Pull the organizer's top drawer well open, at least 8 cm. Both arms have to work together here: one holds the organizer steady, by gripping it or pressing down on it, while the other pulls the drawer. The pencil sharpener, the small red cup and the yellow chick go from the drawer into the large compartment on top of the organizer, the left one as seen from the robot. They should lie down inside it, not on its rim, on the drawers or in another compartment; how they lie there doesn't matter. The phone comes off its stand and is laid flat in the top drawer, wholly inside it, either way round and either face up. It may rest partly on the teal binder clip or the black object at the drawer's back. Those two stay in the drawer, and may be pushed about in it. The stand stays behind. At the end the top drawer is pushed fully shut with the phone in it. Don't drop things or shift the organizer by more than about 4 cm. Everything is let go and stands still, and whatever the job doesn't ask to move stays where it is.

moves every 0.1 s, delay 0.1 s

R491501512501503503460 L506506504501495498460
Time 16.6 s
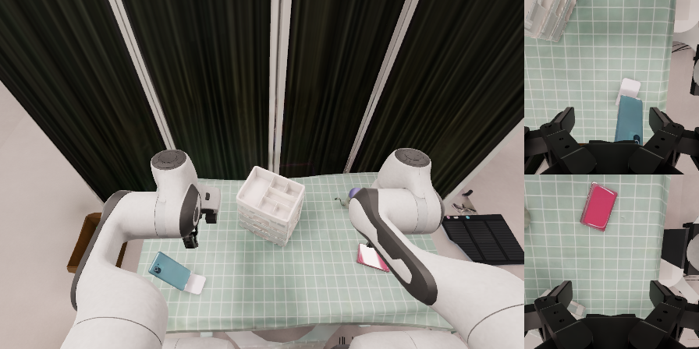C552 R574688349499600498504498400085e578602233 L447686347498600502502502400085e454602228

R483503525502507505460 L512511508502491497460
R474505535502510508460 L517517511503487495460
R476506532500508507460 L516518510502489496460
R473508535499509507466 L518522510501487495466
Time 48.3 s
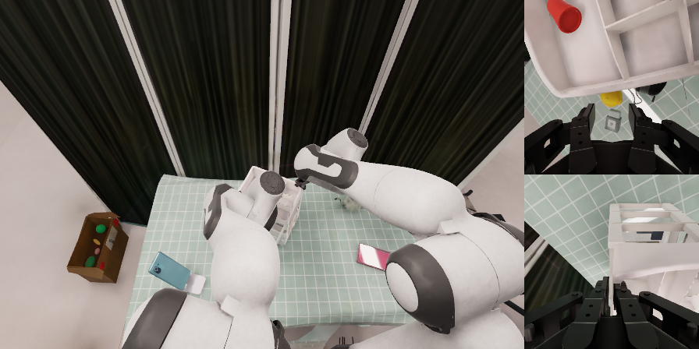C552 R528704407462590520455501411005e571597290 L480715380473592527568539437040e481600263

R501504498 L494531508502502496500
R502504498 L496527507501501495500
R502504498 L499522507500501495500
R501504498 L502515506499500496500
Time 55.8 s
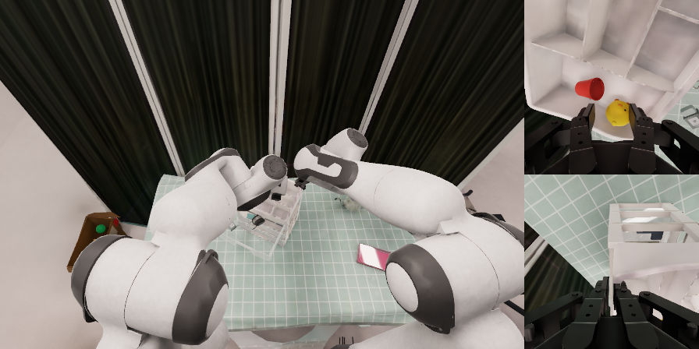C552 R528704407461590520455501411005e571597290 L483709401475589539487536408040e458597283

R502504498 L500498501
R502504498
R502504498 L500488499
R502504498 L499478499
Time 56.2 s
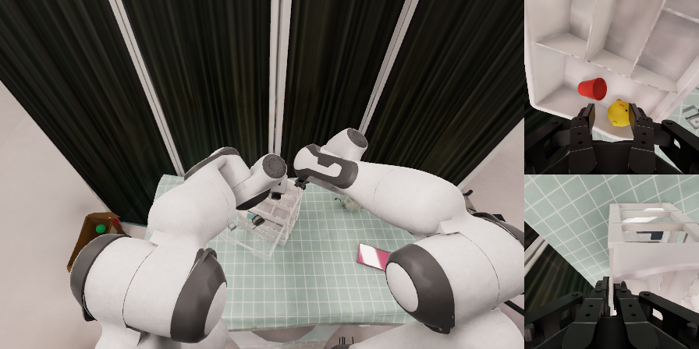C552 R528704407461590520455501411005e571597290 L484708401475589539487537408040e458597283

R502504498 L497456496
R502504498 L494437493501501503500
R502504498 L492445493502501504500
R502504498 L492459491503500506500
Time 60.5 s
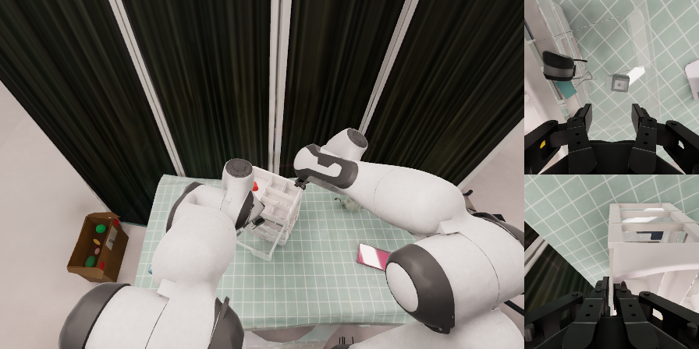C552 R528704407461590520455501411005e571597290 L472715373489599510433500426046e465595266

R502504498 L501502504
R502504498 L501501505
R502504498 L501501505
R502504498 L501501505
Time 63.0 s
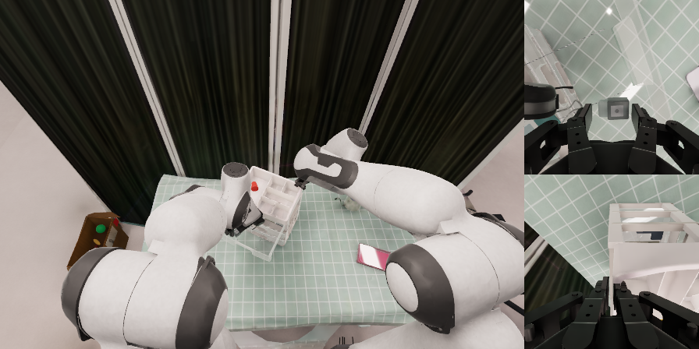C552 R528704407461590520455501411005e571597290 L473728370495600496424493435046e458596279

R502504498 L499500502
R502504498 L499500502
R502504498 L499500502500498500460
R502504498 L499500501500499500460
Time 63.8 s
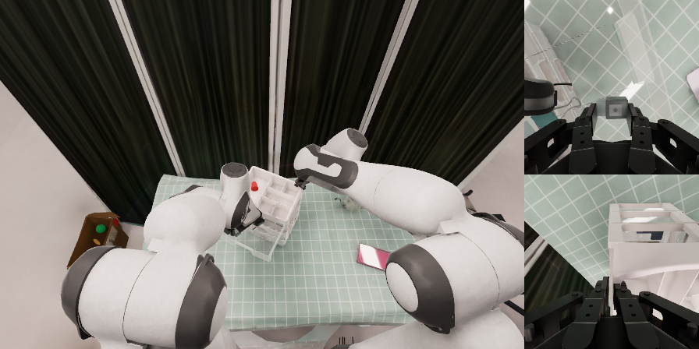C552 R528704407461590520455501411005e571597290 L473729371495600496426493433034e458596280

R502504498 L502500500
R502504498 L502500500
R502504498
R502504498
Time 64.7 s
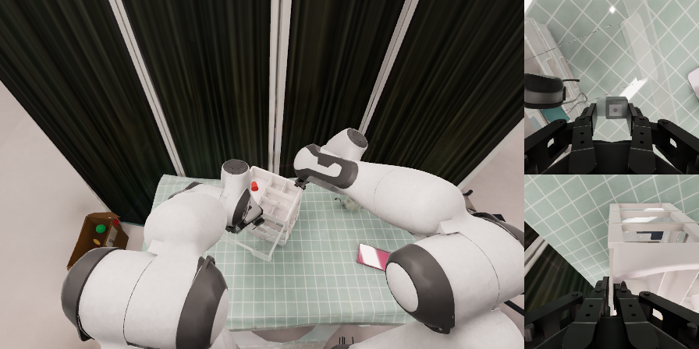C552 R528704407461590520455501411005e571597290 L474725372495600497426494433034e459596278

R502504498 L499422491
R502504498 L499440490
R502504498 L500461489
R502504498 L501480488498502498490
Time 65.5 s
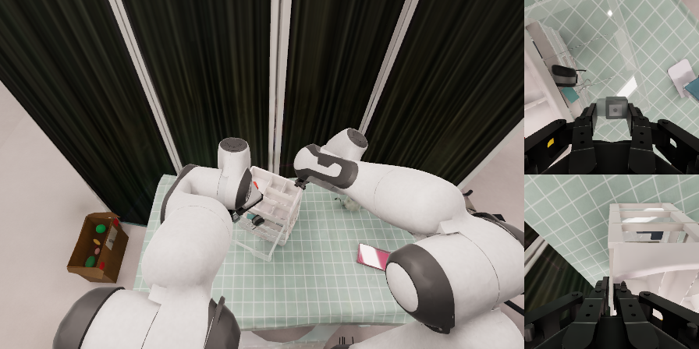C552 R528704407461590520455501411005e571597290 L473705372494600496426493433034e464595265

R502504498 L501495496
R502504498 L500497498
R502504498
R502504498
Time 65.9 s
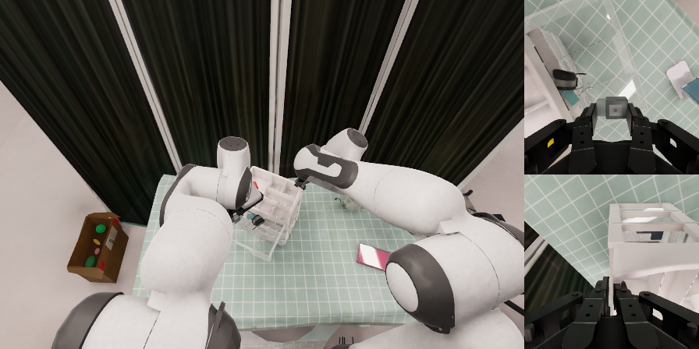C552 R528704407461590520455501411005e571597290 L474703371495600496425493434034e464595263

R502504498 L499502499
R502504498 L499502500
R502504498
R502504498
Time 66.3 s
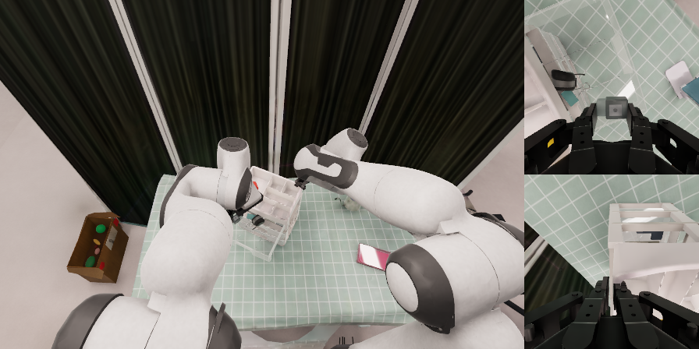C552 R528704407461590520455501411005e571597290 L474703370495600495425493434034e464595263

R502504498
R502504498
R502504498 L508499514500498499490
R502504498 L516497527499496499490
R502504498 L523496539499495498490
R502504498 L522498537498495499490
R502504498 L523500541497495499490
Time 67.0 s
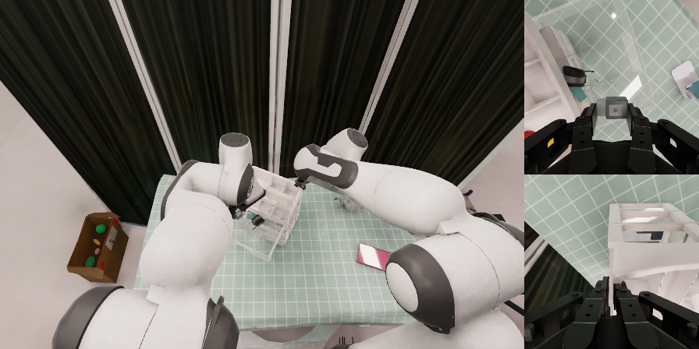C552 R528704407461590520455501411005e571597290 L477702375496600497427495432034e463595266

R502504498 L524500543496494499490
R502504498 L526499548495494499490
R502504498 L522499541496495500490
R502504498 L523504543496494499490
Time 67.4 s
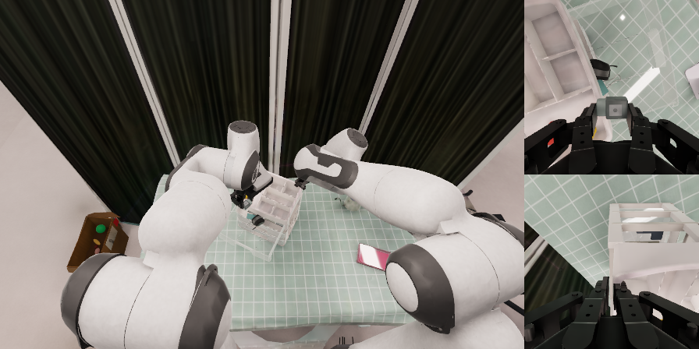C552 R528704407461590520455501411005e571597290 L482701384498600495429495429034e459596278

R502504498 L524508545496493499490
R502504498 L520509537496494500490
R502504498 L516522528497496500490
R502504498 L511534519497497500490
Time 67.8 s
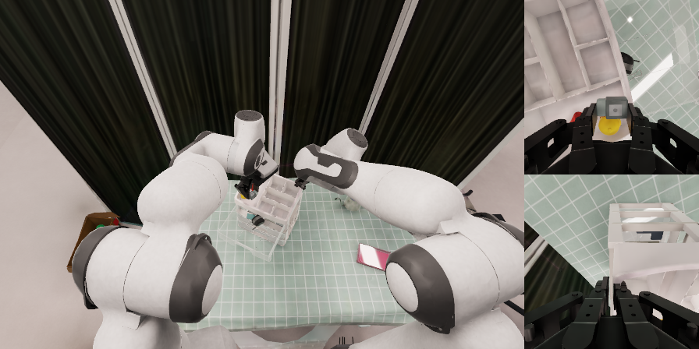C552 R528704407461590520455501411005e571597290 L487702394499600493432495427034e455599289

R502504498 L508534512
R502504498 L507529512
R502504498 L506520512
R502504498 L506516512
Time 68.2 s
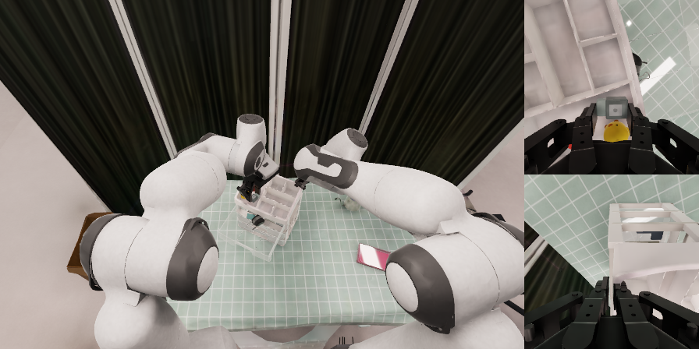C552 R528704407461590520455501411005e571597290 L488709395500599489433492426034e453601296

R502504498 L506516511
R502504498 L506516511
R502504498 L506516511502499500514
R502504498 L506516511502499500509
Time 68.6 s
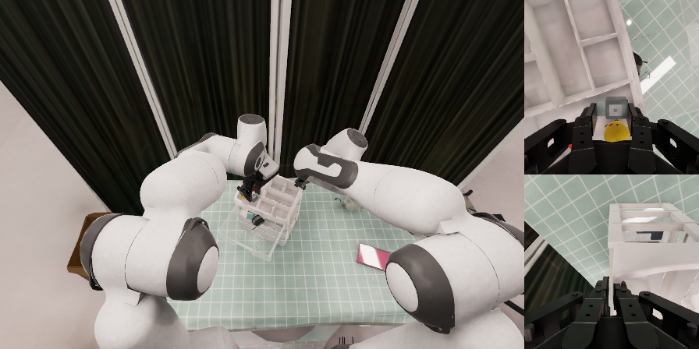C552 R528704407461590520455501411005e571597290 L488709395499599490433492426034e453601296

R502504498 L506516511502499500509
R502504498 L504515509
R502504498 L503514508
R502504498 L503514508
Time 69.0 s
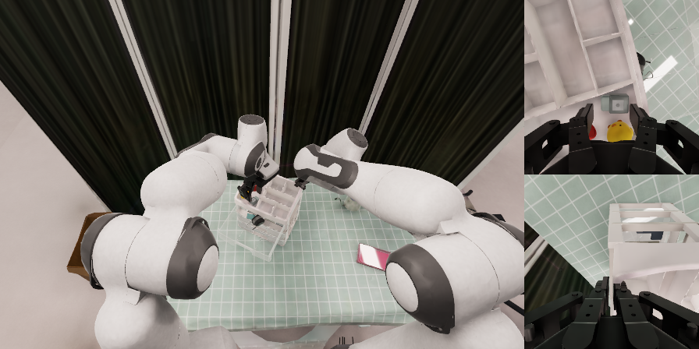C552 R528704407461590520455501411005e571597290 L488709396500600491433493426043e453601297

R502504498 L503514508
R502504498 L504512508
R503504498 L503505503
R503504498 L502500501
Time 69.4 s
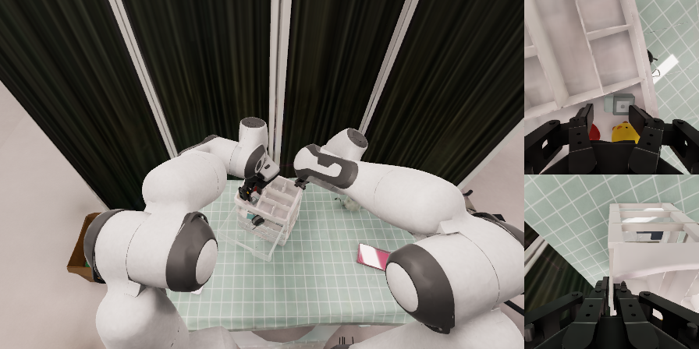C552 R528704407461590520455501411005e571597290 L489713398499600491434493425043e452603300

R503504498 L502495501
R503504498 L501482500
R503504498 L501471500
R503504498 L499451496
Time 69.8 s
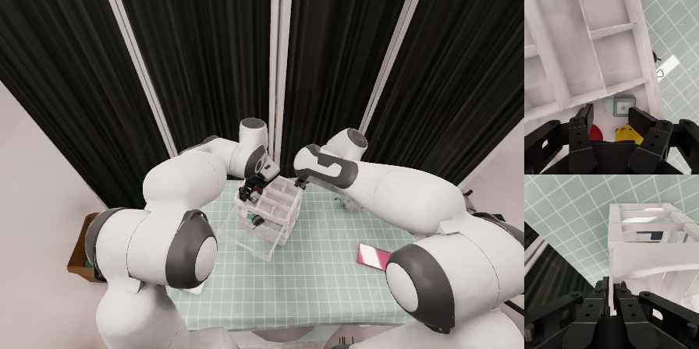C552 R528704407461590520455501411005e571597290 L489714399500600492434494425043e452603300

R503504498 L495433490
R503504498 L494440487
R503504498 L494454486
R503504498 L495473486
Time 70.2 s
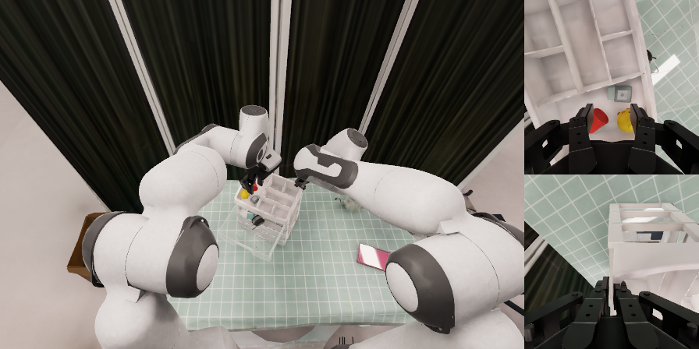C552 R528704407461590520455501411005e571597290 L489701400499600493435494424043e453601297

R503504498 L496486486497502499500
R503504498 L496492489
R503504498 L496495493
R503504498 L498498496
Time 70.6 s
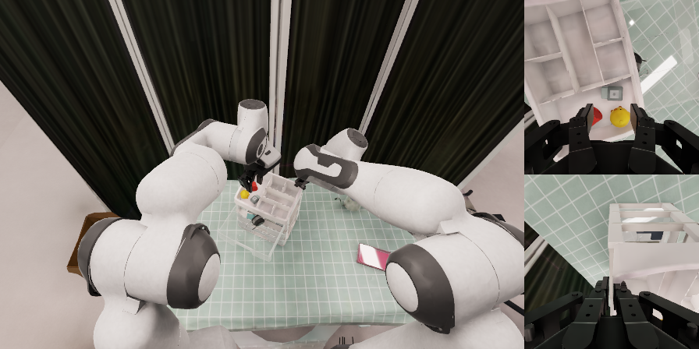C552 R528704407461590520455501411005e571597290 L489697398500600491434493425043e454600293

R503504498 L499499497
R503504498 L500500498
R503504498
R503504498
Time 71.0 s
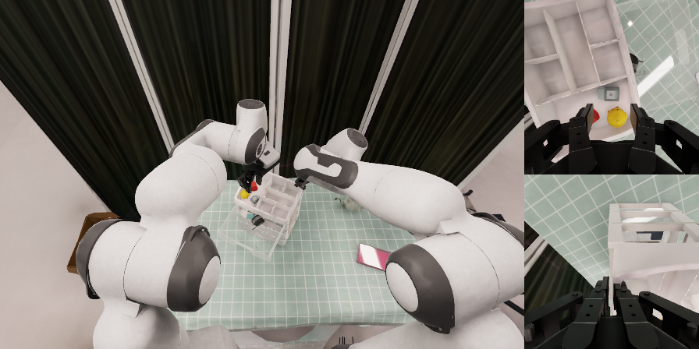C552 R528704407461590520455501411005e571597290 L488696396500600491434493426043e454600292

R503504498
R503504498
R503504498
R503504498
R503504498
R503504498
R503504498
R503504498 L489502492502498502540
R503504498 L478504483503496504540
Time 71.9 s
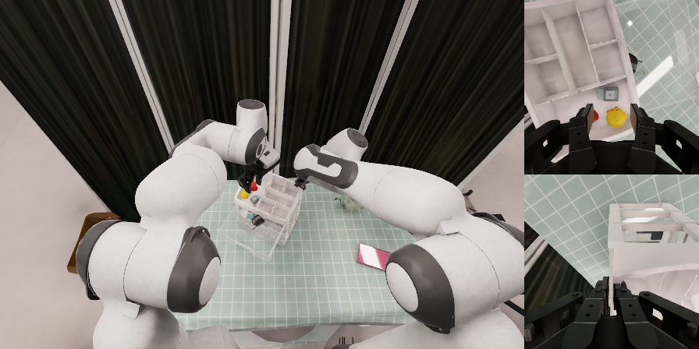C552 R528704407461590520455501411005e571597290 L488696396499600491434493425045e454599291

R503504498 L468505474505494505538
R503504498 L462505469506493506530
R503504498 L459504466507493507522
R503504498 L458504466507493507513
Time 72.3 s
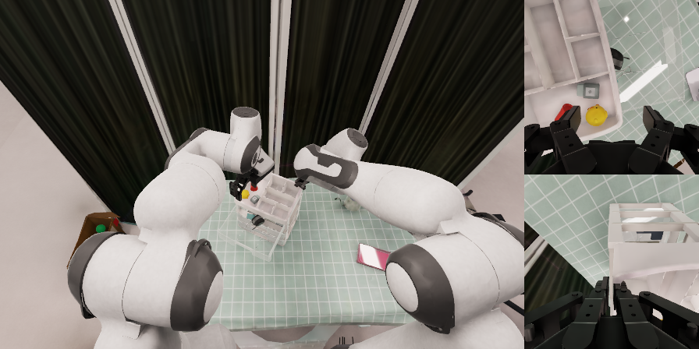C552 R528704407461590520455501411005e571597290 L481698390496600492438491422076e456597284

R503504498 L458504466508493507505
R503504498 L458504466508493507500
R503504498 L459504466508494507500
R503504498 L459503466508494507500
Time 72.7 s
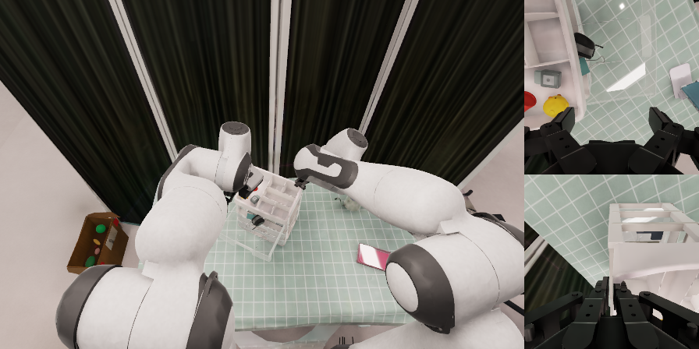C552 R528704407461590520455501411005e571597290 L469700380489599496445491417084e461595271

R503504498 L460503467508494507500
R503504498 L460502467508494506500
R503504498 L461502468508494506500
R503504498 L461502468508494506500
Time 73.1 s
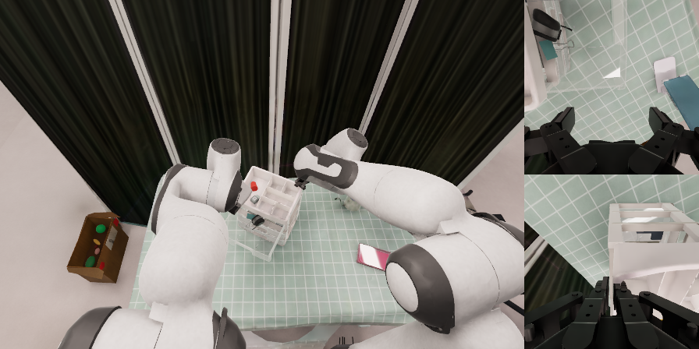C552 R528704407461590520455501411005e571597290 L458702370482598500452491413084e466596259

R503504498 L461502468507495506500
R503504498 L461502468507495506500
R503504498 L461502469508495506500
R503504498 L461502470508495507500
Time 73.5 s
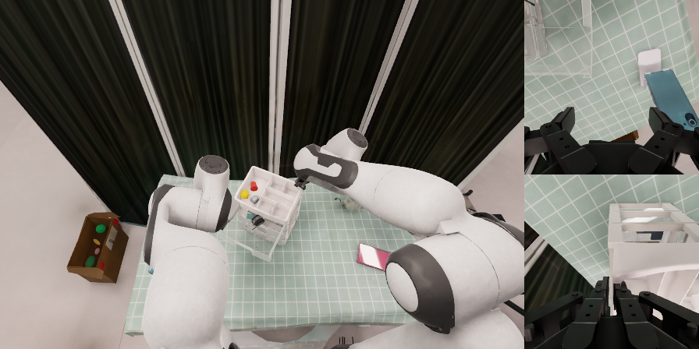C552 R528704407461590520455501411005e571597290 L447703360477597502458492409084e471598248

R503504498 L460502470508495507500
R503504498 L460502469507495508500
R503504498 L459501470507495508500
R503504498 L458501470507496508500
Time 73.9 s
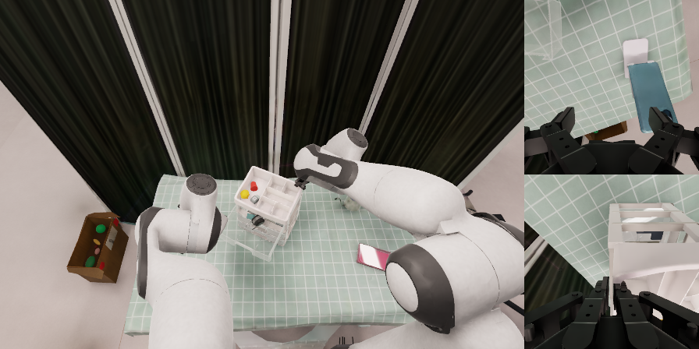C552 R528704407461590520455501411005e571597290 L437705350471596505466495406084e476602238

R503504498 L459500471507496508500e511521463
R503504498 L463500474507497508500
R503504498 L470499480506498507500
R503504498 L476502486505498506500
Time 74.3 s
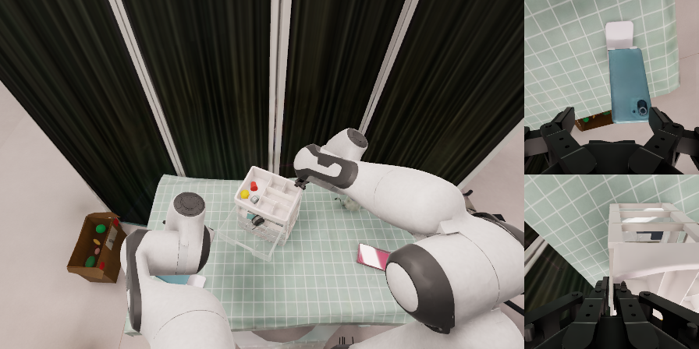C552 R528704407461590520455501411005e571597290 L426707340465594507472497404084e480607229

R503504498 L480504492505499505500
R503504498 L482506495504499504500
R503504498 L484506497503500503500
R503504498 L487505499502500503500
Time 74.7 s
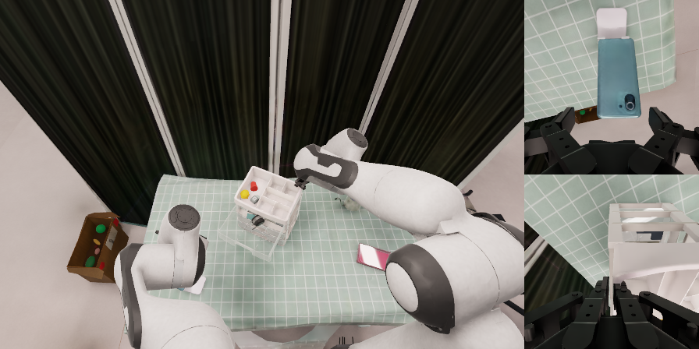C552 R528704407461590520455501411005e571597290 L421709336462592509474498403084e483610226

R503504498 L489504500502500502500
R503504498 L492505501503500502500e427484490
R503504498 L496508502503500500500e414484488
R503504498 L501511503e414486490
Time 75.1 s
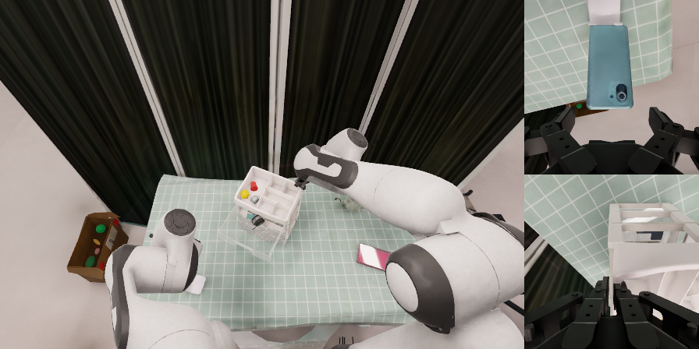C552 R528704407461590520455501411005e571597290 L415708334458590509475498403084e478609224

R503504498 L505512502
R503504498 L504510501
R503504498 L501505501
R503504498 L499503500
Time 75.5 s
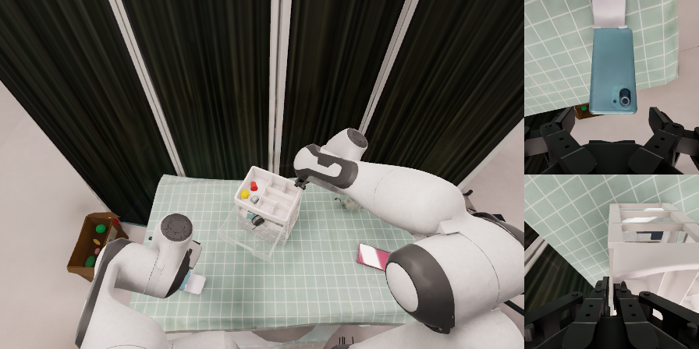C552 R528704407461590520455501411005e571597290 L416711335460591512474501404084e461607220

R503504498 L499503500
R503504498 L499503500
R503504498 L500502501
R503504498 L501501502
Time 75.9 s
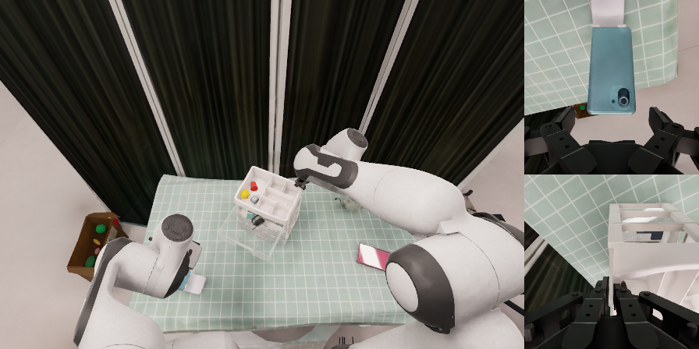C552 R528704407461590520455501411005e571597290 L416711334460591511474501403084e460607221

R503504498 L500499502
R503504498 L499498502
R503504498 L498497502
R503504498 L498497502
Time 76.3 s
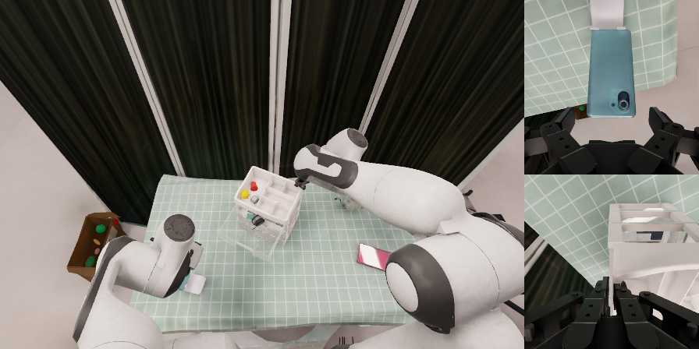C552 R528704407461590520455501411005e571597290 L416712334460591511475500403084e458606221

R503504498 L499498502
R503504498
R503504498
R503504498
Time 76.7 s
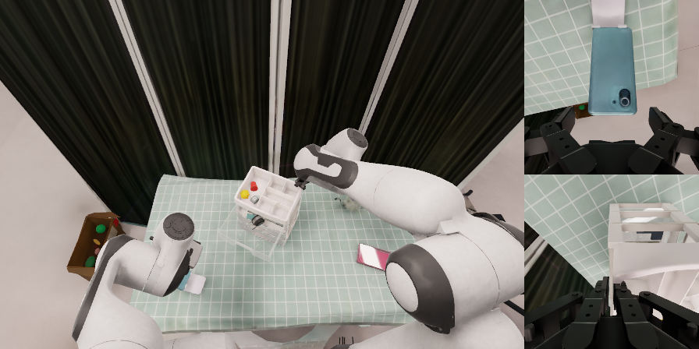C552 R528704407461590520455501411005e571597290 L416711335459591511475500403084e458606221

R503504498
R503504498
R503504498
R503504498 L495511501
R503504498 L489522503
R503504498 L486533505
